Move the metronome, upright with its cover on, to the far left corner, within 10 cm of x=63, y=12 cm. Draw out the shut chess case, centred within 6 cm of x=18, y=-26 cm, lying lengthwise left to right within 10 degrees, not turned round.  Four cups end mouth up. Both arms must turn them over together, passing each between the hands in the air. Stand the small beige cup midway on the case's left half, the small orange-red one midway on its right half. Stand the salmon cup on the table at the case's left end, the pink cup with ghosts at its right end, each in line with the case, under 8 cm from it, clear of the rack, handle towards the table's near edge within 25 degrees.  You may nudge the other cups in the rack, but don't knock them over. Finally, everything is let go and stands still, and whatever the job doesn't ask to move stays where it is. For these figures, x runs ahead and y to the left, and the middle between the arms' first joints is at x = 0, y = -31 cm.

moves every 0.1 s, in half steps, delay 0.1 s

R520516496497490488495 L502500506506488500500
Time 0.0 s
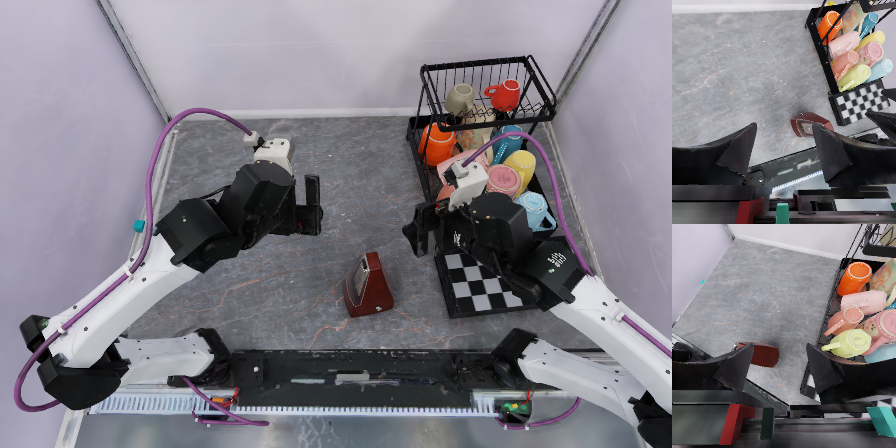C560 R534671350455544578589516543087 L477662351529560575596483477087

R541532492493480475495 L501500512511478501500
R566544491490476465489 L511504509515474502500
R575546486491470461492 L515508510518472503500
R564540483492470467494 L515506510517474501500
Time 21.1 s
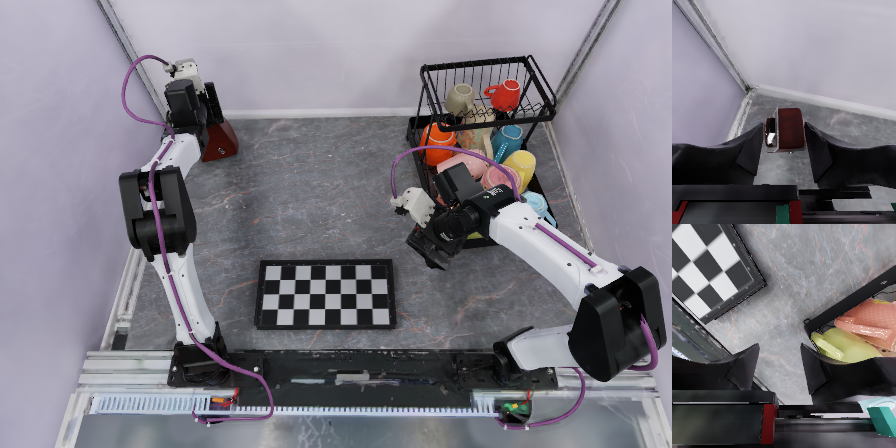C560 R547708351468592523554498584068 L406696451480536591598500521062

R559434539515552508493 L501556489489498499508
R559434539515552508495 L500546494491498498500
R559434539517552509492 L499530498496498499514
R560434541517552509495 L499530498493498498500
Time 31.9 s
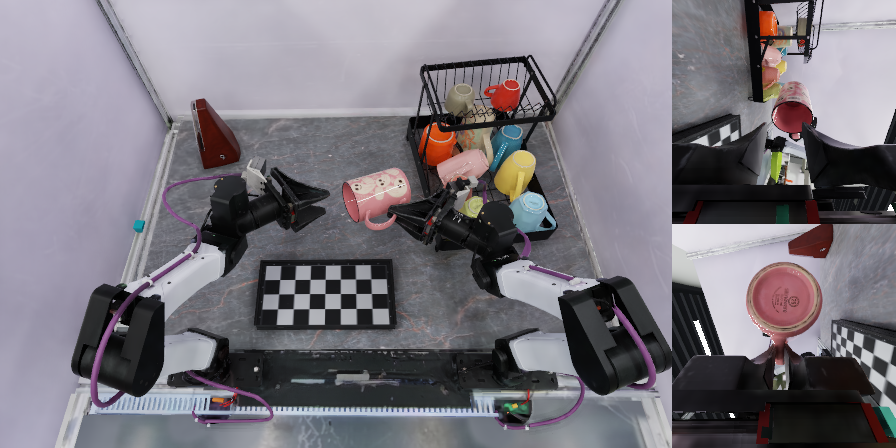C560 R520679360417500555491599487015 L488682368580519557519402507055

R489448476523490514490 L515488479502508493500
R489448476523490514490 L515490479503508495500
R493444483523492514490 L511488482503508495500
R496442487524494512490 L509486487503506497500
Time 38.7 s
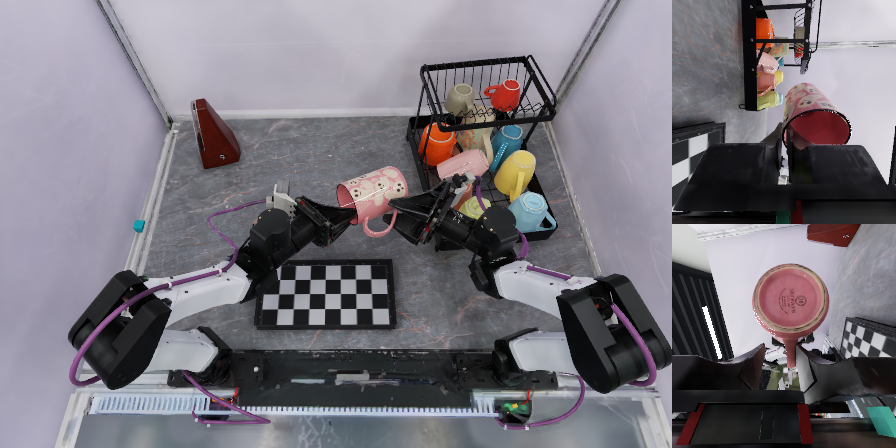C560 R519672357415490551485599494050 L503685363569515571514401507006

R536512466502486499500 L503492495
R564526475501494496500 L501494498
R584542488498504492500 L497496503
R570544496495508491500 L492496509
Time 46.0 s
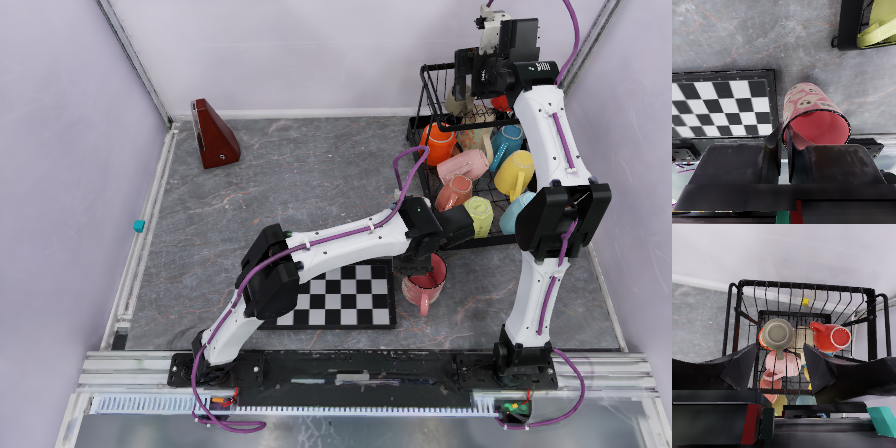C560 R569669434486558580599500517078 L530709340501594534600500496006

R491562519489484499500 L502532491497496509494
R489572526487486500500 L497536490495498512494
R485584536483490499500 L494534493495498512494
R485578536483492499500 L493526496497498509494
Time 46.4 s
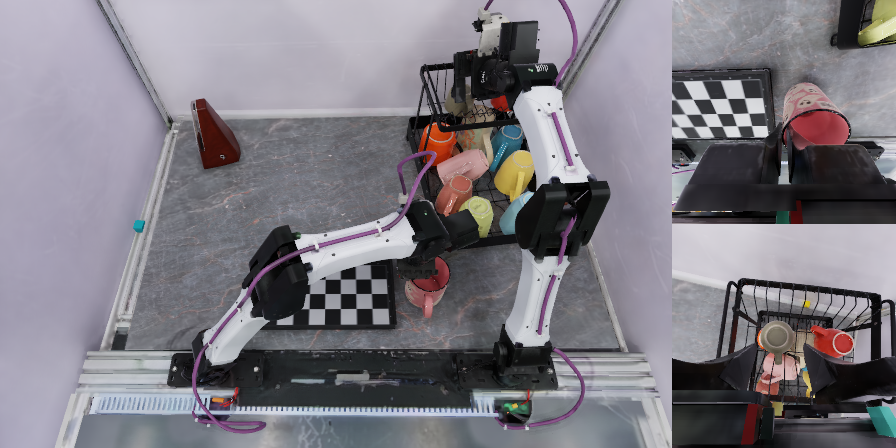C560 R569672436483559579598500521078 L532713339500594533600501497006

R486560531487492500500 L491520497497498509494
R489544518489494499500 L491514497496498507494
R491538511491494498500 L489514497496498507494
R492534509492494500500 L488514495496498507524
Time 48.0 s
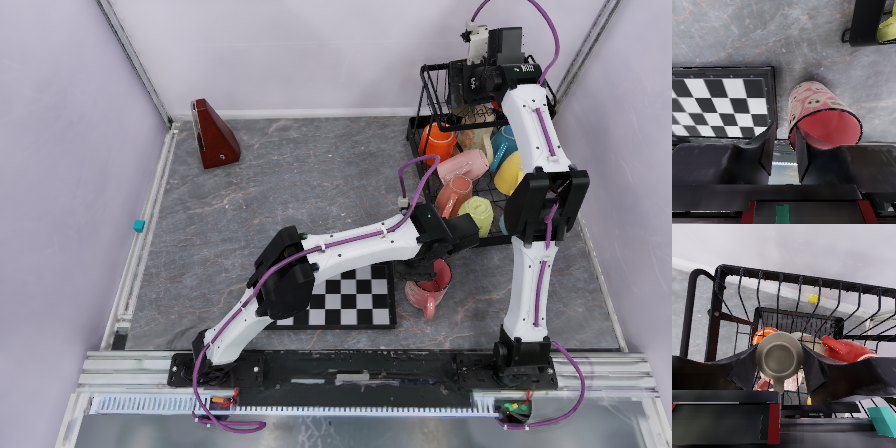C560 R568683441482565573597501524066 L531715338495595531600505498029

R497484505506500500490 L513440509508502485500
R498474507509500502490 L519424513511506480500
R496452507515500502490 L518412518515510475500
R497432509521500502490 L517400522520514469500
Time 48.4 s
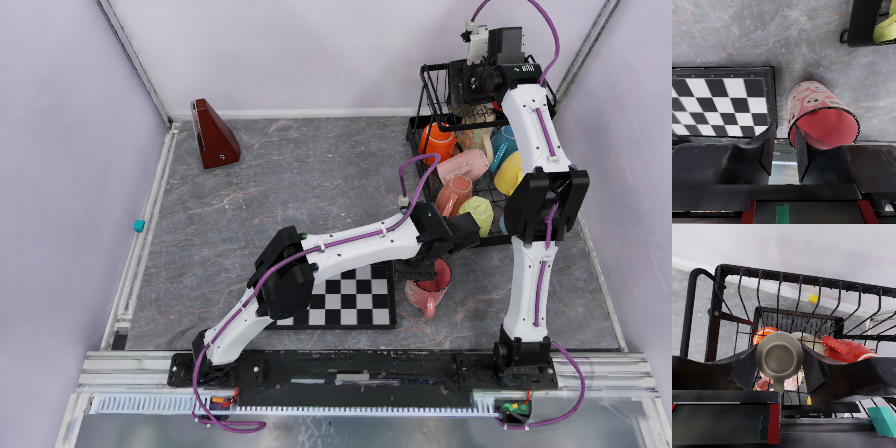C560 R568683441482565573597501524066 L531714338496595532600505498029

R497402509530500502490 L507402525524518468500
R497372509538500503490 L498418528525520472500
R497368505538500503490 L498440528523518479500
R494344500543502506490 L498450530523518481500
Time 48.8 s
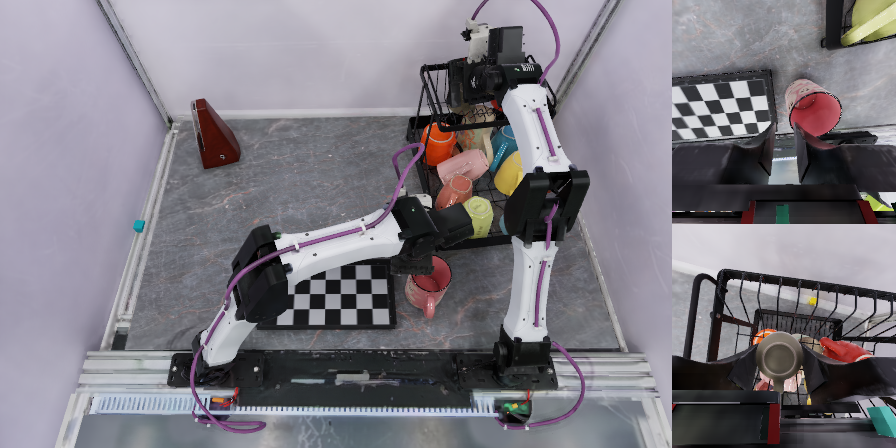C560 R568681442481563575597500524066 L530705339508593537599495491029

R491330492545504510490 L498454534523518481500
R492356494538504508490 L497456532520514484500
R489372493534504509490 L501448533520512482500
R474378489532506516490 L501442537523514481500
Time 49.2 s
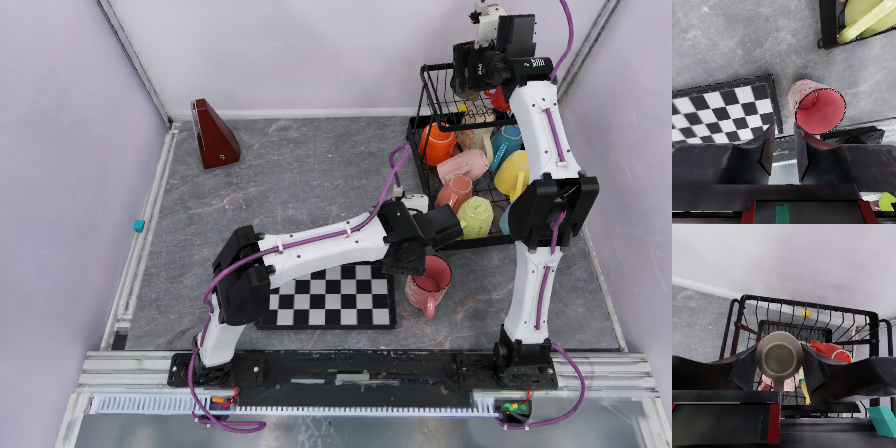C560 R567668442481554582597499523066 L528704340514590540598493483029

R458372483532508522490 L490446536525516480500
R454368480532508524490 L487446535523516481500
R440370474531506528490 L490440538525516478500
R433384472526506532490 L495440541525516478500
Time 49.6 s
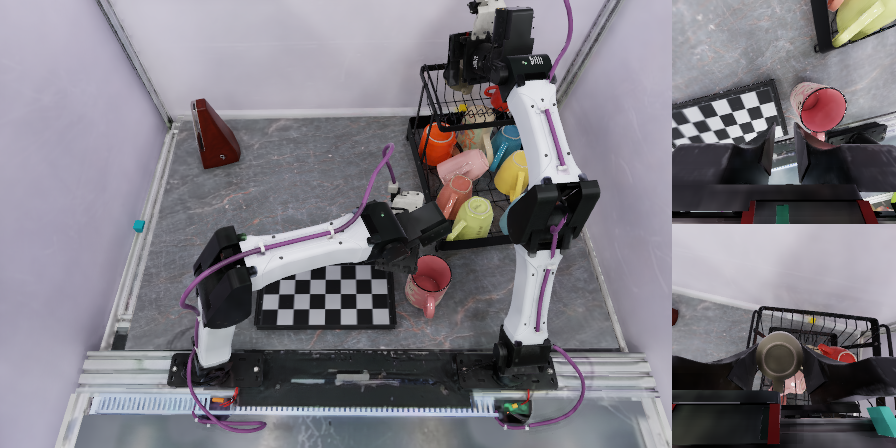C560 R560659440477546586597506523066 L525701342521587545596490475029

R426400470522508533490 L492444538525516478500
R448424478516508527490 L499450532522512481500
R445432477514508527490 L499450532522514481500
R446430474513508530490 L501448531521514479500
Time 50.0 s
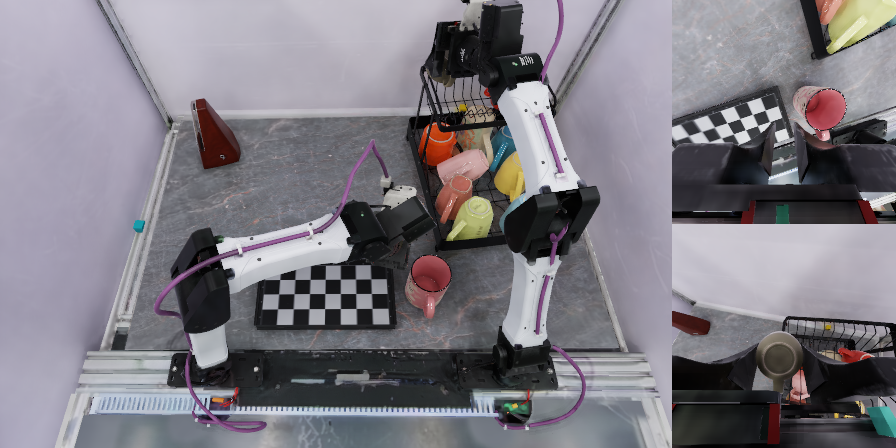C560 R548652437471540587596516524066 L523698344527583548594487469029

R437422469514508533490 L493450531522516481500
R445420470515506529490 L498448528519514480500
R442412467518504532490 L502444527520516477500
R444410466519504536490 L503446524520518477500
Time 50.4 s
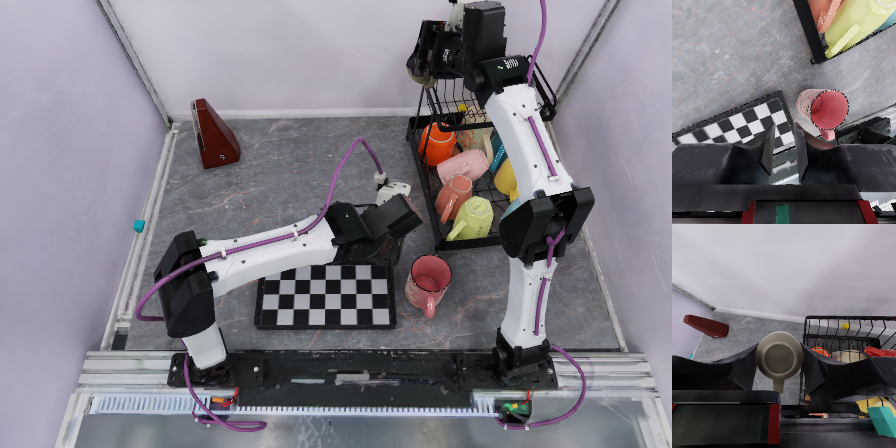C560 R539650434467538586594526524066 L520697346531580551592487464029

R437408464518504539490 L499450523518518478500
R447412470518504534490 L502450522517516480500
R441414469518502541490 L501446525520518477500
R439420470518500547490 L499444525522522475500
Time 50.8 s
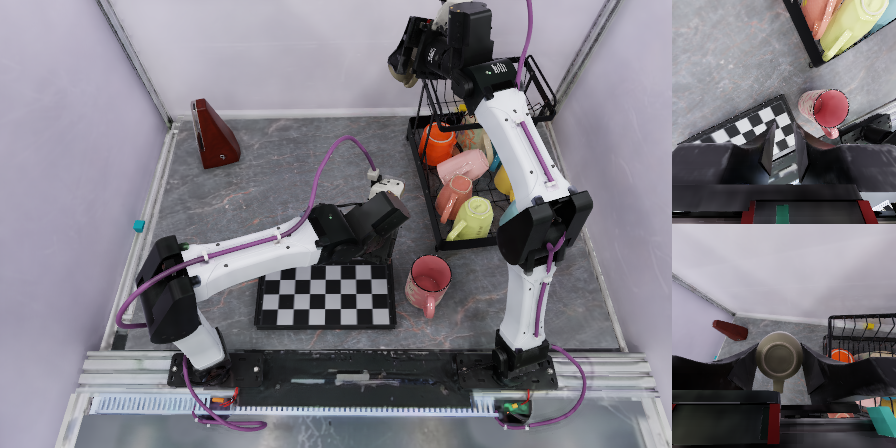C560 R527644430461532586588538526066 L517694348538576553589486457029

R451426475515500544490 L496448522520520477500
R446436478515498550490 L495438526524524474500
R444444479513494557490 L498434528527528471500
R445464477508492562490 L491436528529530471500
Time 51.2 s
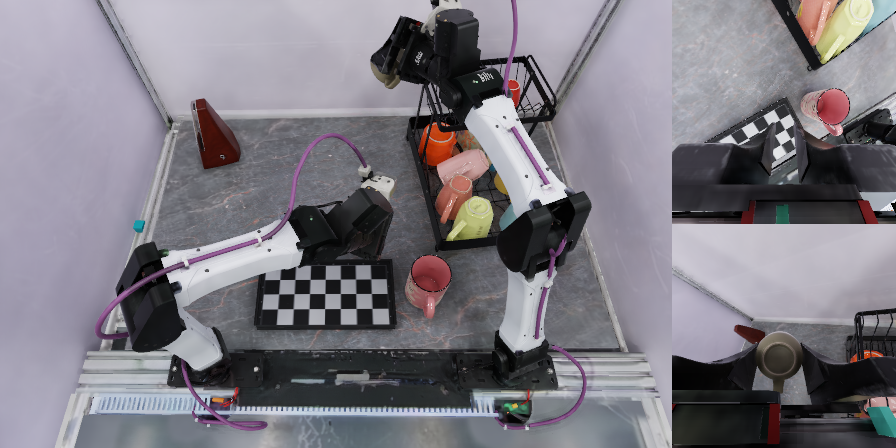C560 R519644428456526586582551526066 L514692350544571554585484450029

R444470473505488565490 L490432528531532470500
R446464466505486567490 L494426529533534469500
R448458457506486569490 L495424526533536469500
R453450445508484569490 L495426526535536469500
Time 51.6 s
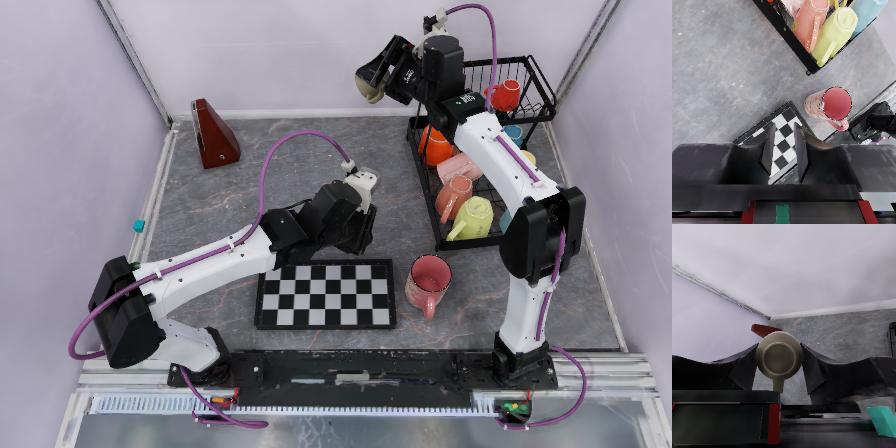C560 R511653426448522582567571523066 L508689353555564554579483441029

R455446438508482569490 L494426523535536471500
R461446430506480569490 L494426521537536470505
R468448426503480568490 L496424520537538470505
R475454416501478566490 L494424521539538470500
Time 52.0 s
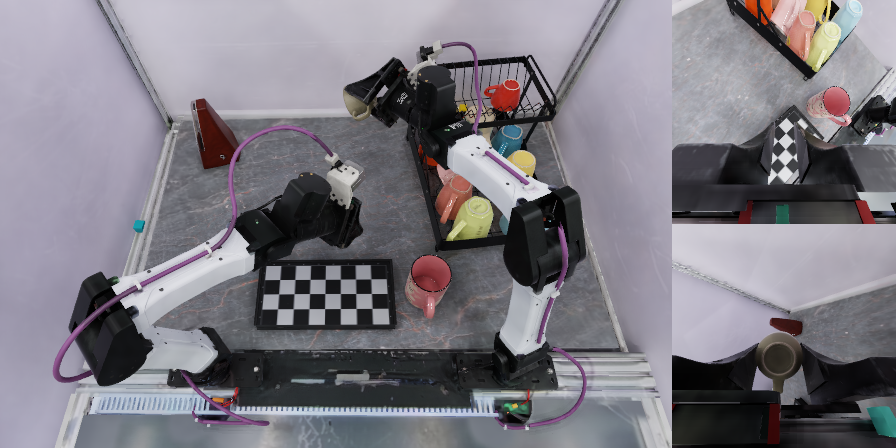C560 R504660420438514578545587520066 L503685356566554553570482431031

R479456408500478565490 L493422519539538470500
R485454400500476565490 L492422517539538470500
R490454395500474563490 L492420515541538469500
R497440418505480551490 L500428508536532475500
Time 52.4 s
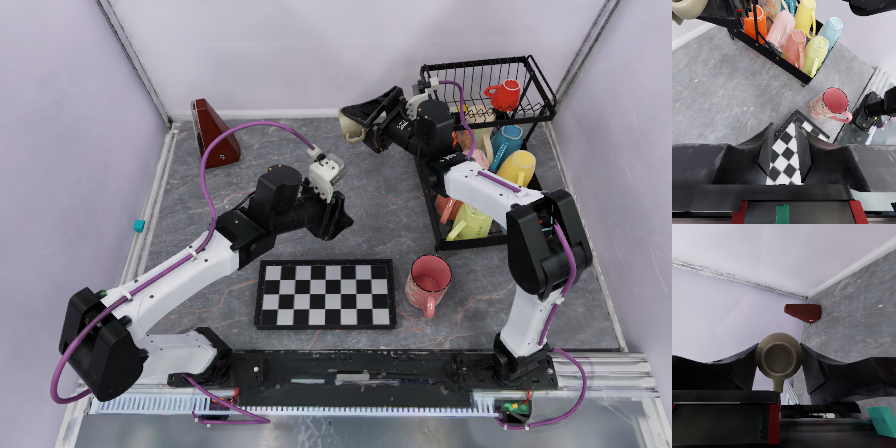C560 R500667409430506571521597513066 L499681360576543549560483422033

R502440416504480549490 L499430504536532475500
R507442410502480548490 L497428503537532477500
R510450414502482541490 L493434506533528478500
R510462405499480540490 L490432507536528479500
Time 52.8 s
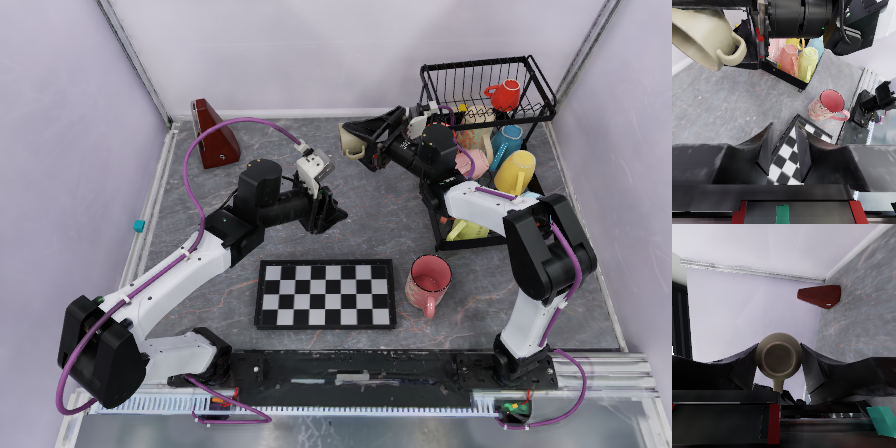C560 R499668399424497565503600507066 L497678362583534545552485416033

R513464402497480540490 L491434505536530479500
R516468406499480538490 L490440503534528482500
R518470407498482534490 L487444504534524482500
R519466417499484532490 L490450503533522484500
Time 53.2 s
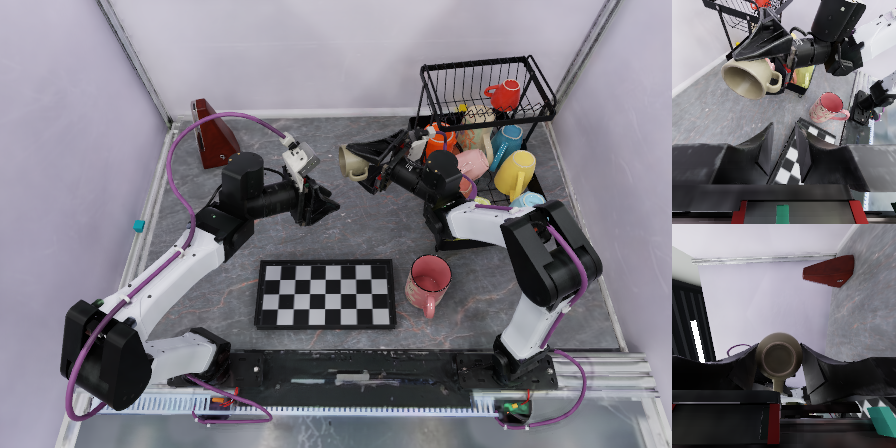C560 R500672388420493559490599498066 L494674365588525541545487412033

R520468421500486527490 L488454503529520485500
R518466428501486525490 L490456503528518488500
R517470439502490520490 L493460504526516490500
R518474447503492518490 L495468504522514491500
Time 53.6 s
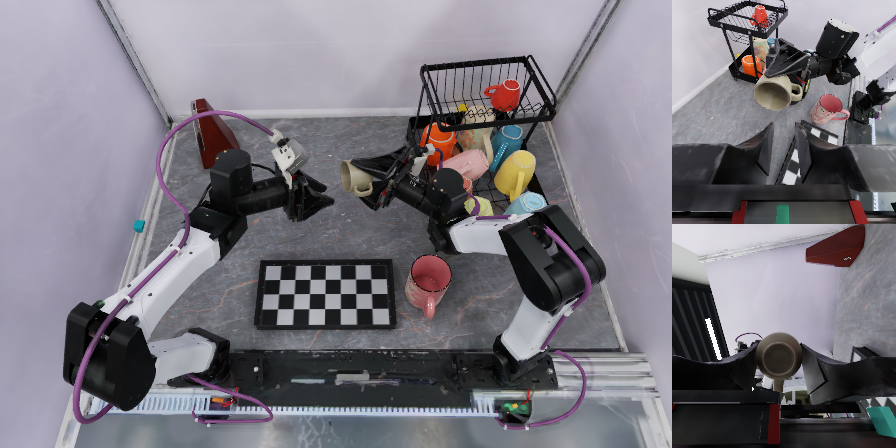C560 R501674380417490554482598491066 L491671366590519538541490409033

R516476456502494514490 L495474504521512494500
R515476460504496513490 L495476506517510495500
R514476463503498512490 L495480504517508495500
R516478462503498512490 L495480506517508495500
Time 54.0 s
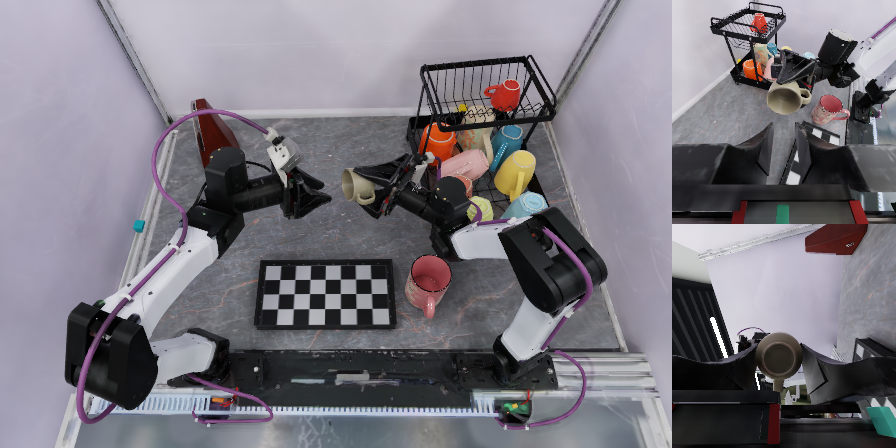C560 R502675376415489552479597487066 L490670367591517537539492408033

R514480463503498510490 L493478506517508495500
R516478468505498509490 L495480506517508495500
R513476473507498508490 L497480503515508495500
R512472476507498510490 L500480500515508495500
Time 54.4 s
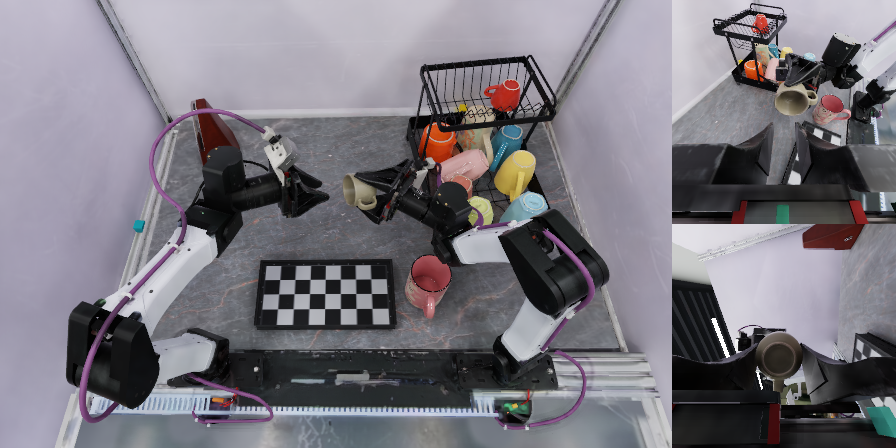C560 R502676374415490551479597485066 L489670368591516537539492408033

R512472478507500508490 L500480500516508497500
R513474480507500508490 L500480500516508497500
R511476480507500508490 L500480500516506497500
R509476483506500507490 L501482502513506496500
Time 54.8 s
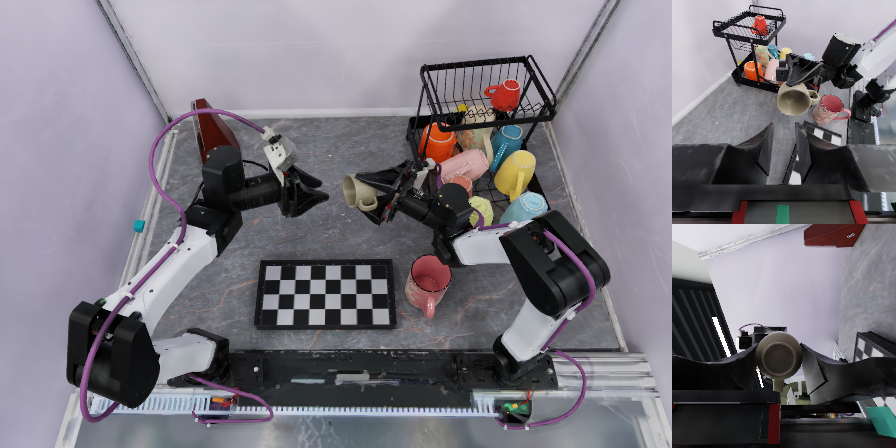C560 R503676372415488551478596485066 L489670368592515537538494408033

R505480490506500507490 L502486499510504497500
R503490495 L502492499506502498500
hold
R501506502
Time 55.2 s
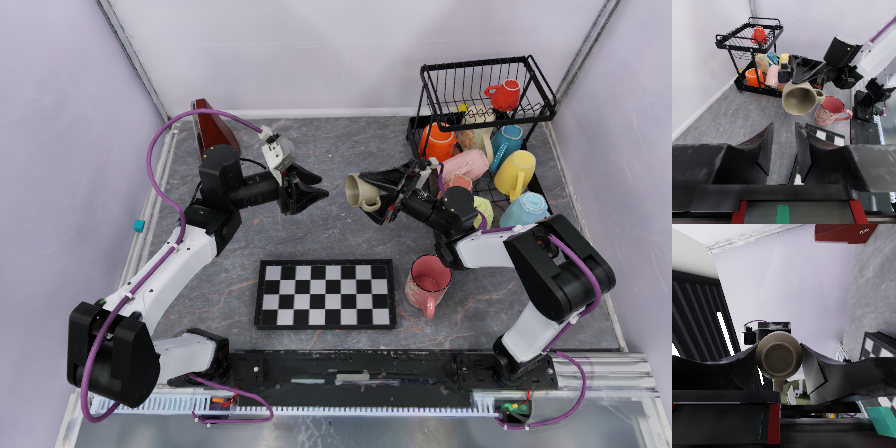C560 R504672370415483550474596489066 L489667368593512535536498407033

R499510502
R499510502
R499510502
R499508504
R499508504
R499508504
R499508504
R499508504
R499506504 L501502504486492496500
R499506504 L504504507474486489500
R499506502 L509508510463480486500
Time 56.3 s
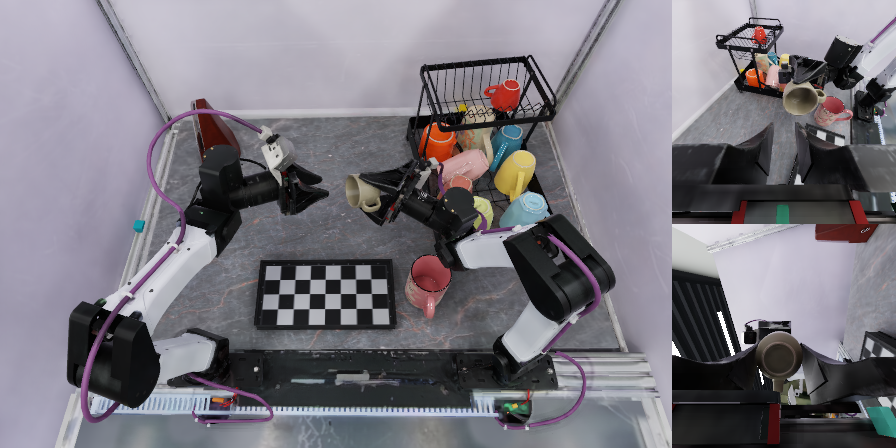C560 R504672370415483550474596489066 L489668368593512536537497407033

R499504502 L513508509458478483500
L519506509455478482500
L520508511454478480500
L520508513457478481500
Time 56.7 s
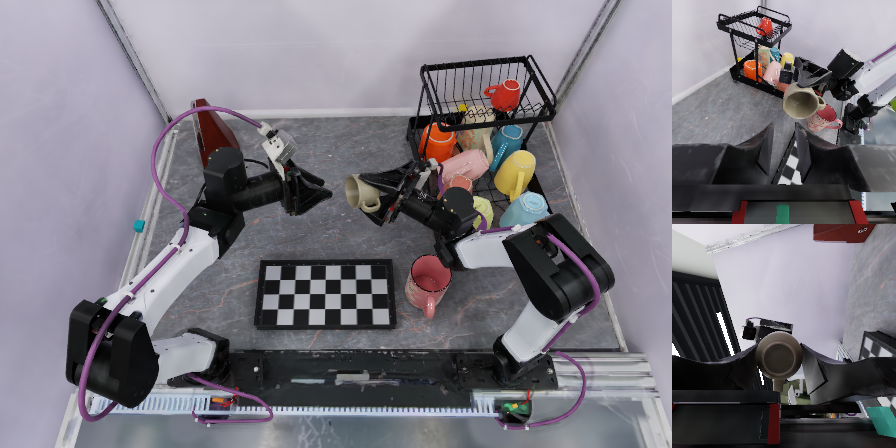C560 R504673370415484550475596488066 L491669368590514542544474414033

L521506515461478482500
L525504515470482484500
L530502518477484486500
L535502521485488490500
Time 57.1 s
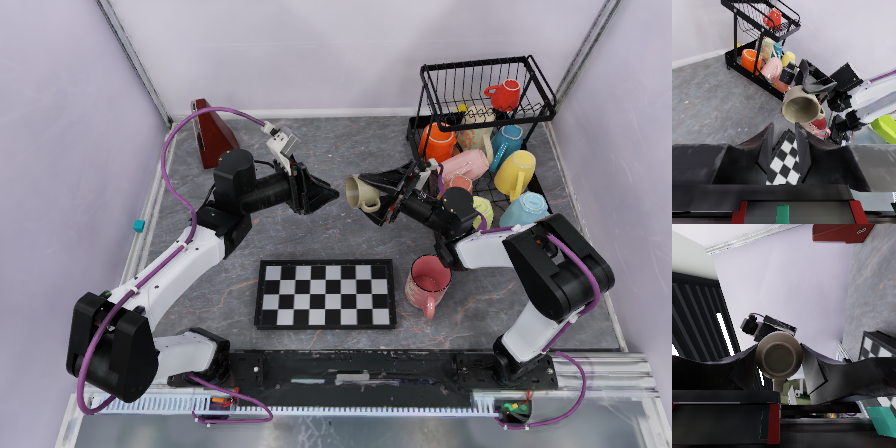C560 R504673371415484550475596488066 L494672369587517547549458424033

L538502522491492492500
L536498523496494493500
L534490523502496493500
L531482520505498494500
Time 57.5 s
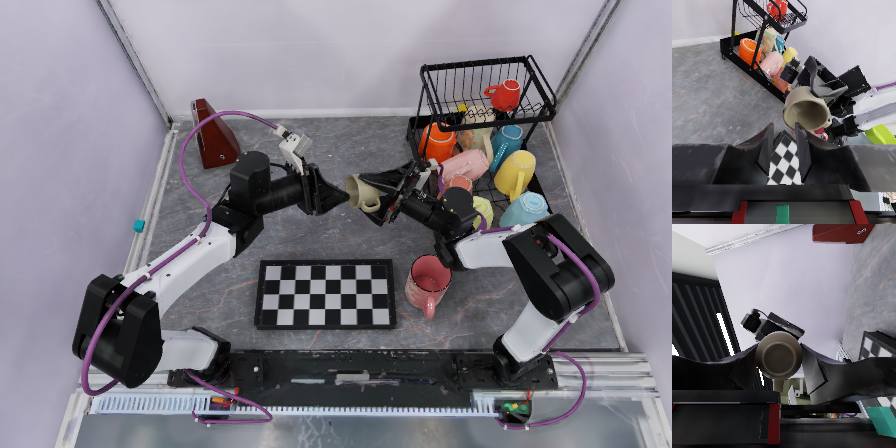C560 R504673371415484550475596488066 L498677370586520547550452428033

L527476519507498494500
R502496499 L522472517507498494500
R502494499 L515470514507498494500
R502494499 L512468513507498494466
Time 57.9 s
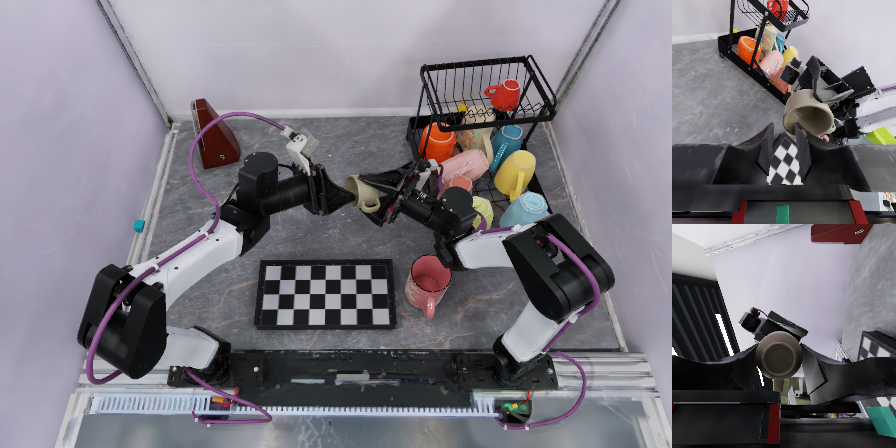C560 R504674371415485551476596487066 L501678371586520547550451429033

R502494499 L512468513507498494466
R502492499 L510470514507498496478
R499494496 L506476515510498499486
R499496496 L506478513510500499487
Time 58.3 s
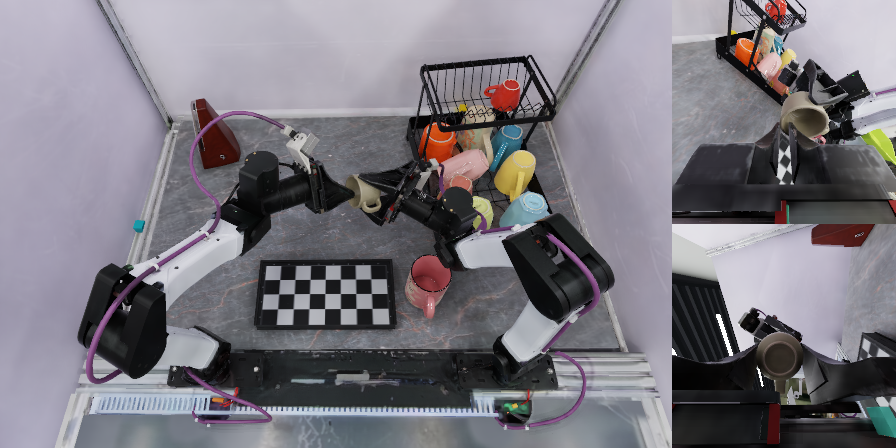C560 R504673371416484552475596489066 L502676371586519547549450429013

R499500496 L505484509508500500487
R496502495 L502488508508500500490
R496504493 L502490506506500500490
R494504493498496499490 L501490504506500500490
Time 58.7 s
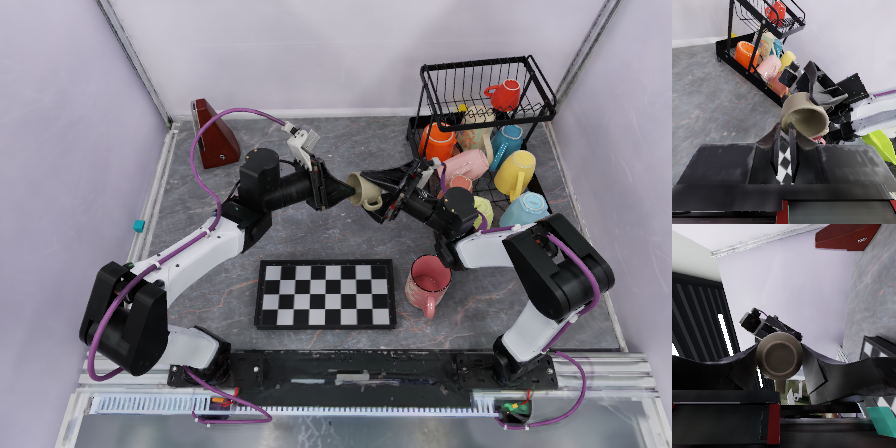C560 R505672372417483553474596490066 L502675372587518547549450429013

R494504493498496499490 L501490504506500500490
R494504493497496497522 L501490504506500500490
R494506493497496497522 L499492504506498500490
R494506493497496497521 L499492504506498500490
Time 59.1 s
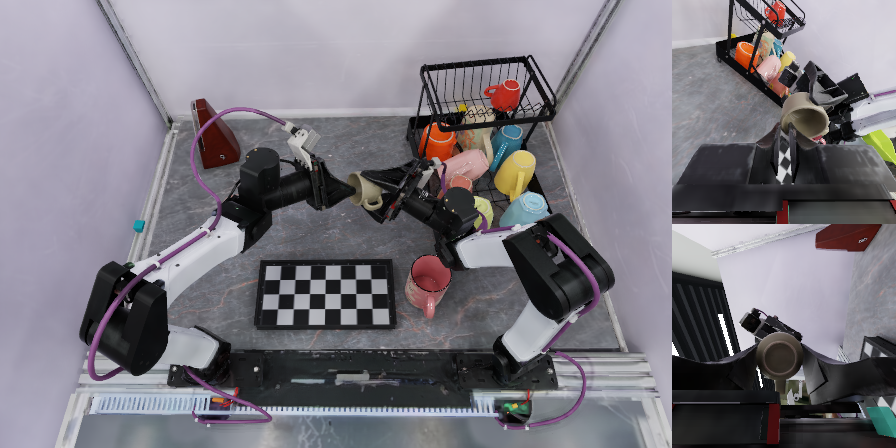C560 R504673371416483552474596489075 L502675372586518547549452428010

L498498499499500498493
R508496512502506499500 L500496494494502495493
R510496514502508499500 L502496493494502493493
R510494512502508501500 L502496493494502493493
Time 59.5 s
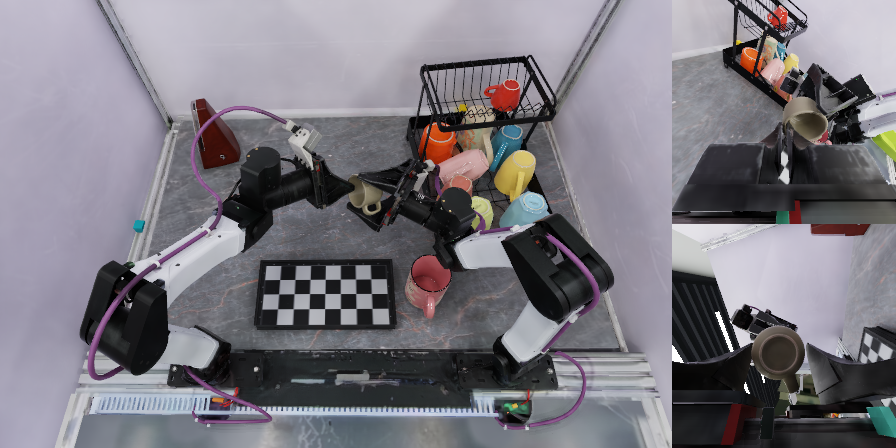C560 R502674369414485548476596486086 L502675374585518549551456426007

R507490504505504503500 L500496494494502495493
R503486497507500502500 L500498492494502495493
R524494491507498502500 L500510487492504500493
R545502483506498500500 L499520484491506505493
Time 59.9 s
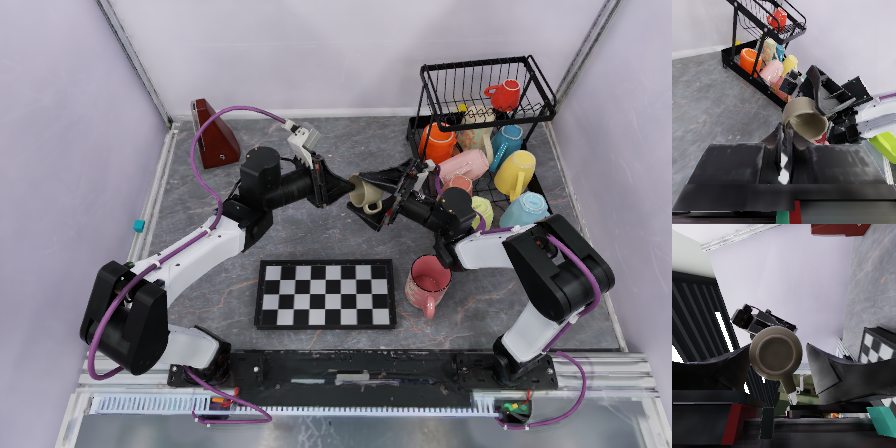C560 R503673369414485548476596486086 L503674373586517549550454427007

R569520486507502494500 L485532477487504512493
R581542484503506489500 L469542474483502520493
R560542484501504489500 L467540472485500519493
R552548499505510482500 L451542467483498528493
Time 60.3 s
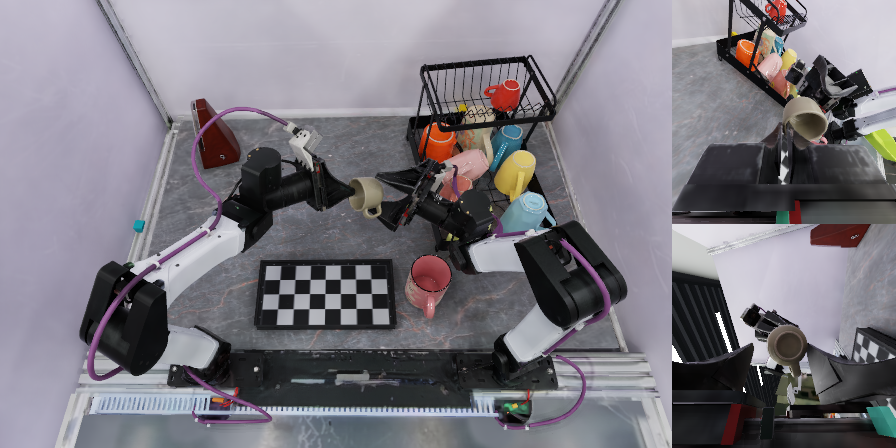C560 R513675369415486551477597488087 L502677371586521546550451429007

R548546515509516474500 L439546462484496536493
R546548530515520464500 L428552454480496546493
R542552542514522456500 L425552451478496552493
R538552549513522452500 L421546452478496554493
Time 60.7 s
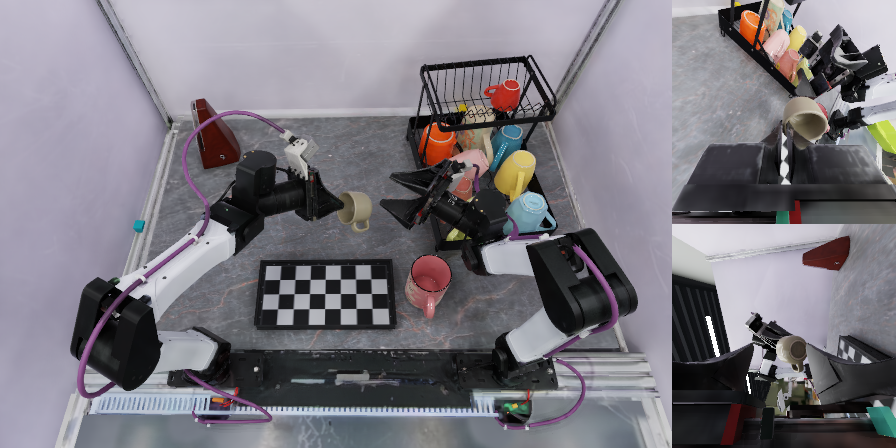C560 R521678373419491558486599496087 L496681366582536544557453433007

R533546557514524450500 L419548451477496557493
R538536560518524447500 L416554448476496559493
R544534558517524445500 L415556444474496560493
R551536552517522443500 L414556442474496562493
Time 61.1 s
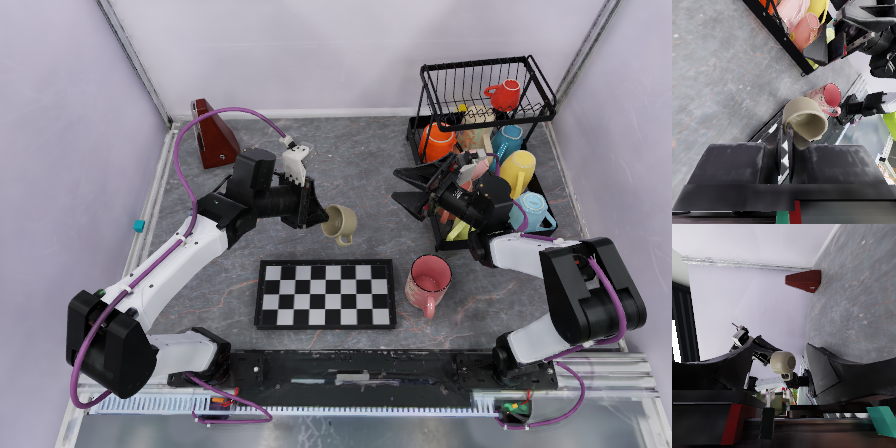C560 R526682381426504567510599505087 L487686360570559540568461438007

R553538547514520442500 L415554439474496562493
R557538539512518440500 L417554437473498562493
R560536532509516439500 L418554434470500561493
R564532525509512437496 L418556434470500561493
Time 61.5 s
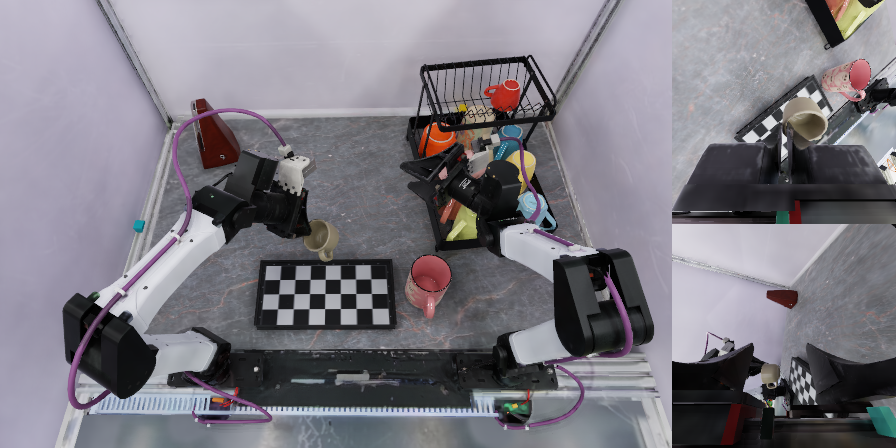C560 R533683386434515573532594510087 L479690355555575537577471443007

R566530520507510438500 L416560435469500563493
R569528513506508436500 L421558436469500563493
R571526508504506436500 L422554440470502561493
R568526505504504436500 L430550448475502555493
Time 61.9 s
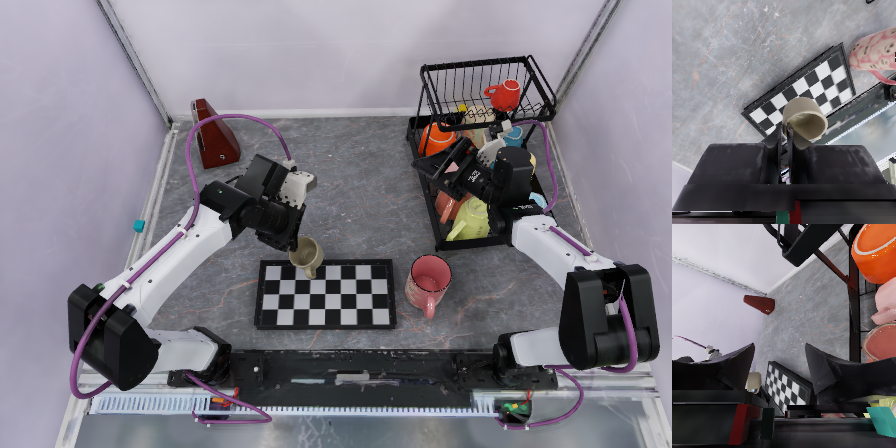C560 R543684389445529578560579513083 L470698349533590527583485447007

R568526505504504436500 L436550454477504550493
R564534506502500435500 L446554460481504541493
R561538507498500436500 L451562460482504537493
R559542508496496437500 L452568456480504531493
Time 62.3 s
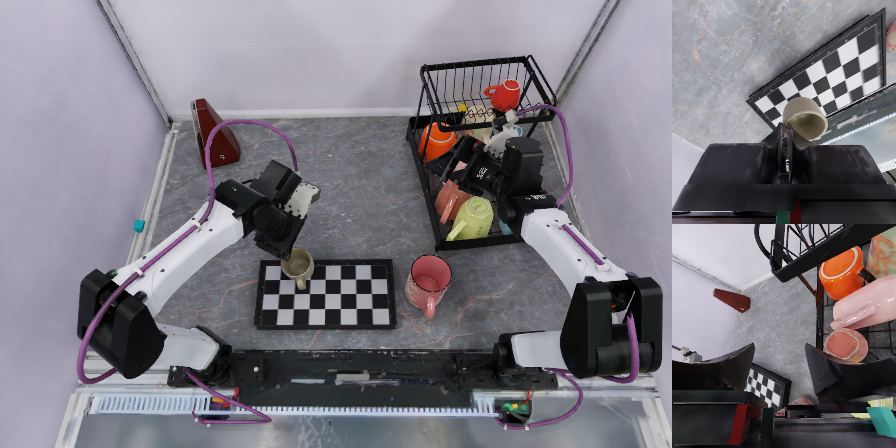C560 R550685390454539580577562514083 L467702347521595523585494447007

R557546508493494435500 L452574452477504530493
R556552506490492436500 L458556458482504524493
R557556504487490435500 L465536467485504519493
R556552504486490439495 L471522471488504516493
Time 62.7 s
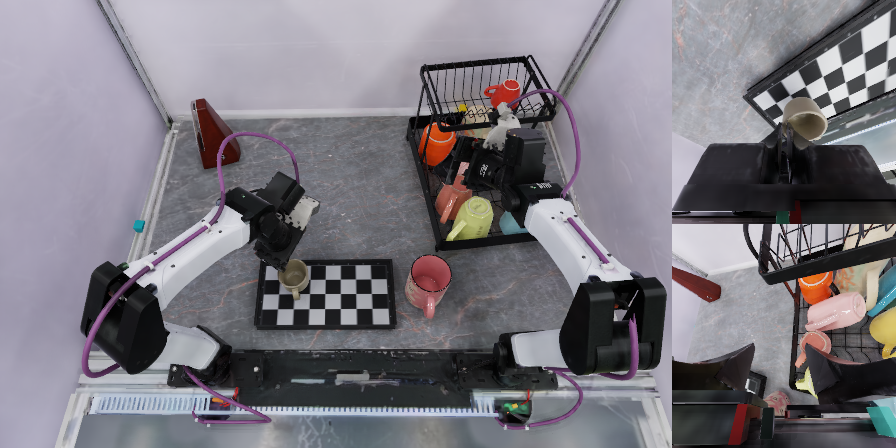C560 R557688391465550579591538517083 L464710344515597518585496447007

R554544505489488441495 L471518473488504516493
R541536505491492457500 L471518471488504516493
R533534507491492463500 L468518470488504516493
R529534508493492469500 L470518469488504516493
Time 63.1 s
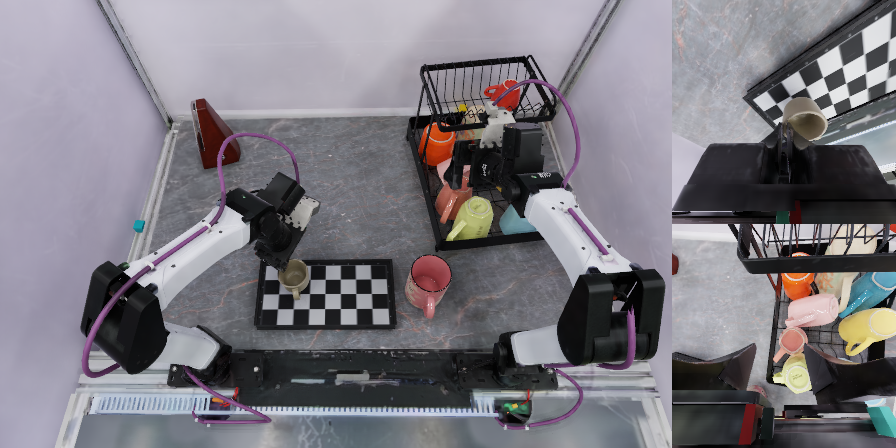C560 R563691391474559576597515521079 L464710344515597518585497447007

R524530512492494473500 L473514472487504514493
R520530511492496479500 L482508480491504511493
R515532508492496486500 L490504488495502506493
R511534507492498488500 L496500493
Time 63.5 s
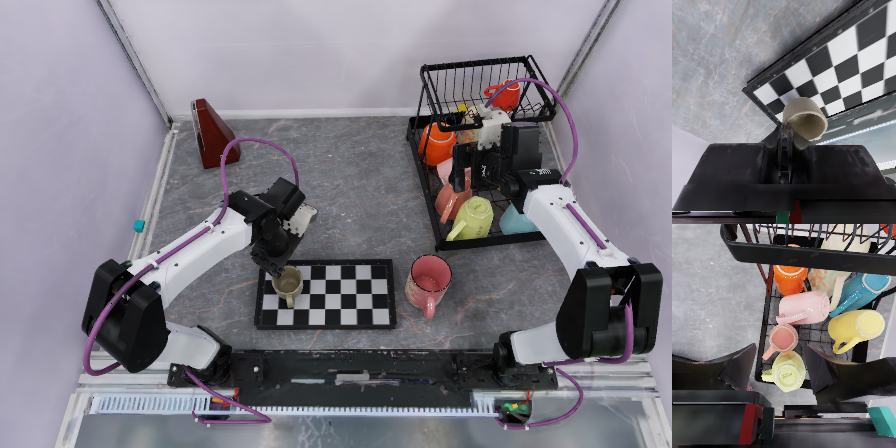C560 R566693392479563575597505523079 L461712341509599513584499446007

R510536505493498490500
R508532506493498492500
R506528505494498493500
R503528503493498496500
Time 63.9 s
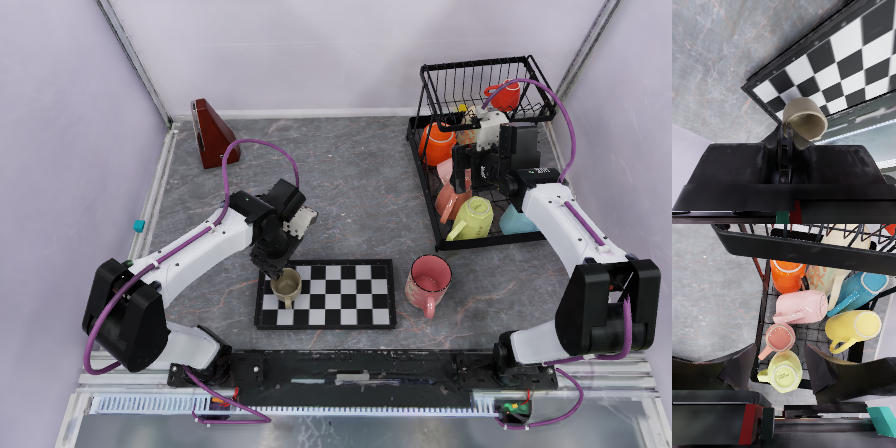C560 R567695392480565574597502524079 L460712340508599512584500446007

R503526503493500498500
R503526503493500498500
R503526503493500498500
R503522503
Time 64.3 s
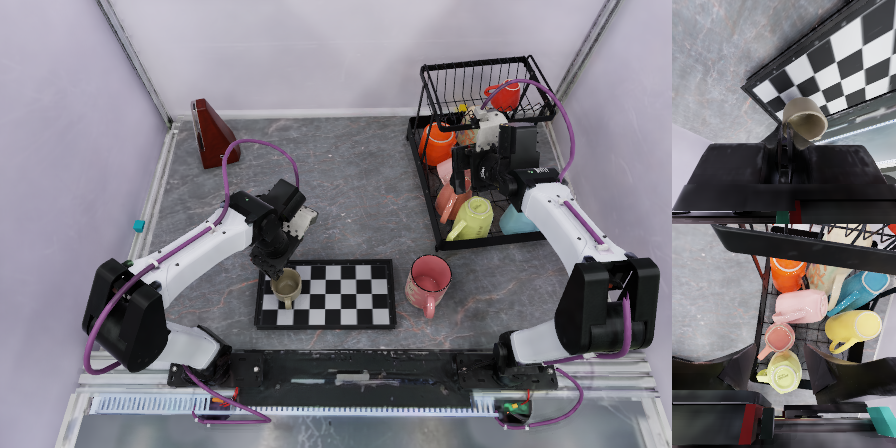C560 R567696392481566573597501525079 L460712340508599512584500446007

R502512501 L501498504
hold
hold
hold
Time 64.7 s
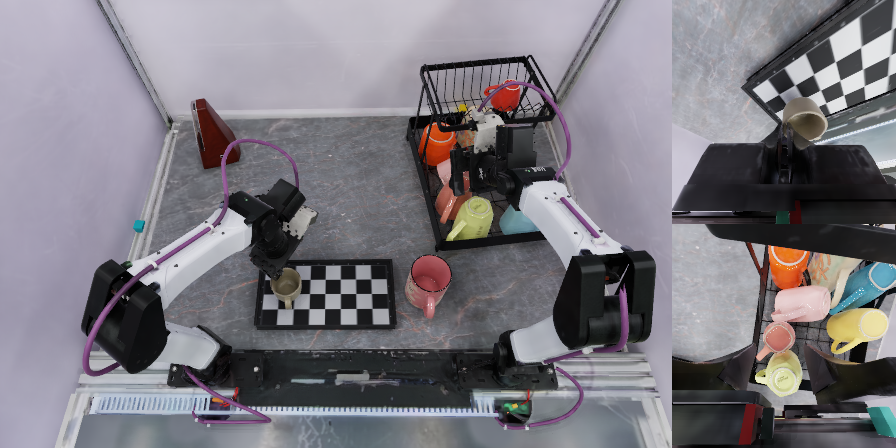C560 R568698393481567572597501525079 L460712340509599513584500446007

R497504511506502500500 L504506507
R495510524511502501500 L508512514503500497493
R493530525509502502500 L508520514
R489556520 L508528512
R490572507498500501500 L505530509
R488572503 L502528508498500501493
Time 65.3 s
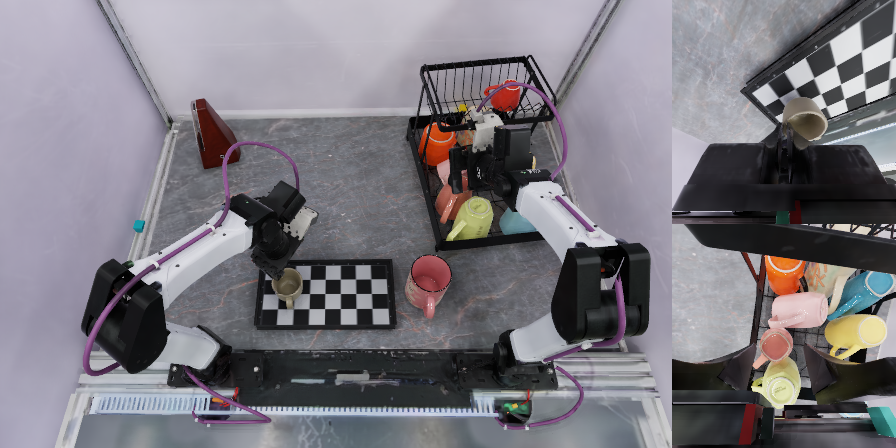C560 R568702396482565574597500524079 L461714340509599514584500446007

R487556504499500502500 L502524506
R487546504 L502520506
R490538501498500501500 L501518504
R493536496 L501514504
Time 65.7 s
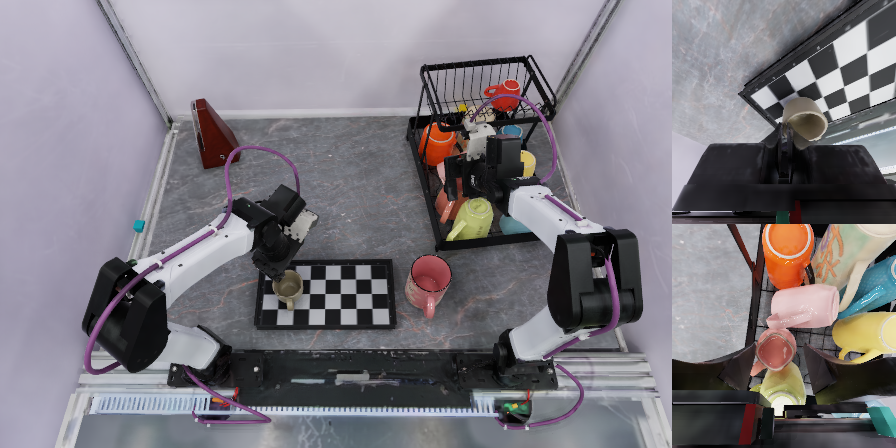C560 R567709397482566573597500524079 L461716340509599514584500446007

R496530493 L501514504497500503523
R495526491 L503514503497502503523
R497524490 L501514504497500503521
R497522488 L501512502
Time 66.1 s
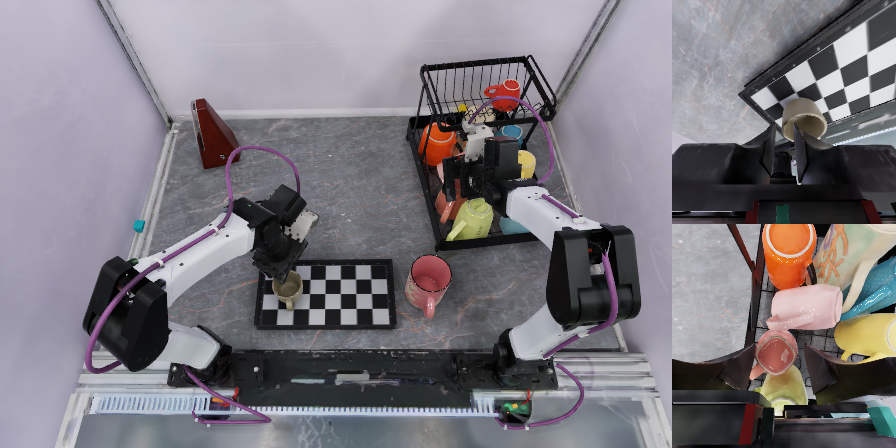C560 R567710397482565573597500524079 L461717341509599514584500446028

R497522488 L499506502
R497522488
R497522488
R498514492496500501460 L496500495
